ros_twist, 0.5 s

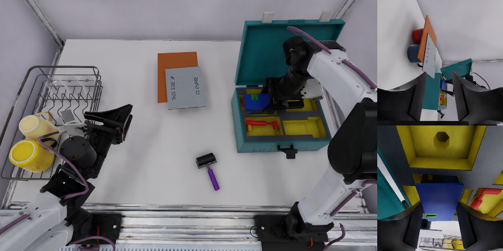R 384 -258 101, 8 -2 -100, -100 -4 -8, 56. L 294 177 187, 98 -17 -12, 8 -22 97, 45. Camera -1 0 728, 43 0 -90, 1 -100 0

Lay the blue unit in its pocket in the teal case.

right_twist: {linear: {x: 0.003, y: 0.001, z: -0.025}, angular: {x: 0.00, y: 0.06, z: 0.00}}
right_gripper: {position: 0.040}
left_twist: {linear: {x: 0.000, y: 0.000, z: -0.001}, angular: {x: 0.00, y: 0.01, z: 0.00}}
left_gripper: {position: 0.044}
